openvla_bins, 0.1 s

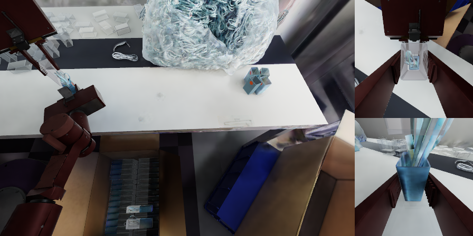R -390 -103 525, -54 -59 60, 82 -52 23, 29. L -392 -152 431, 28 74 61, -83 51 -23, 30. Camera 1169, 0 -42 -91

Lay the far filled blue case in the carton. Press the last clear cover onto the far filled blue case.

128 128 128 128 128 128 0 128 127 128 128 128 128 0
